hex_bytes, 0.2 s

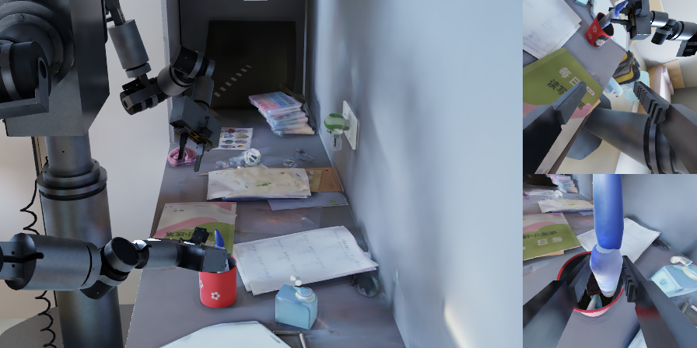R -90 695 1156, 53 44 73, 84 -13 -53, 27. L -181 601 1450, -11 60 -79, -58 -68 -44, 53. Camera 818, 0 40 92, 100 0 0

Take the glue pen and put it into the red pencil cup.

781803842800800800B05800800800800800800556
